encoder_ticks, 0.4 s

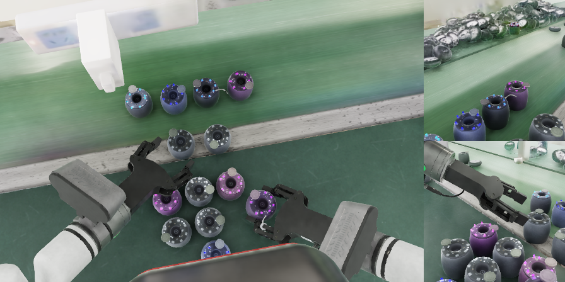R joints -16 85 -151 -99 -151 6 166, 199 -95 67, 53 62 -58, 76 -65 0, 52. L joints 2 -99 142 88 28 3 -55, 311 44 79, 60 -63 -50, -73 -69 0, 64. Camera 118 8 783, 28 -5 -96, -18 -98 0
1871,3010,325,922,326,2121,3932,52,2073,917,3664,3048,2371,2083,1427,64

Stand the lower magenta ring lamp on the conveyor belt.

1954,2964,365,918,381,2100,3995,41,2119,954,3693,3130,2378,2035,1434,65
